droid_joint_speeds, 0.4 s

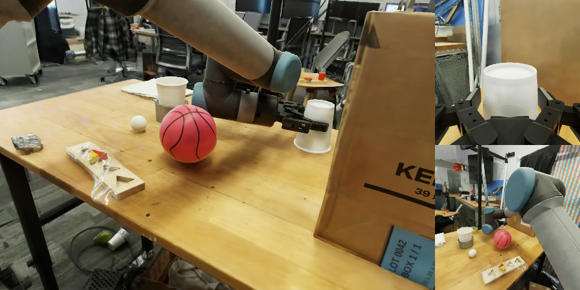R joints -192 -40 66 -18 -221 186, 799 -215 68, 49 -87 -10, -87 -49 0, 77. Camera 115 -371 312, 76 48 -44, 56 -83 6

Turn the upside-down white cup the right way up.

[0.00, 0.01, 0.00, -0.01, 0.00, 0.00, 0.10]
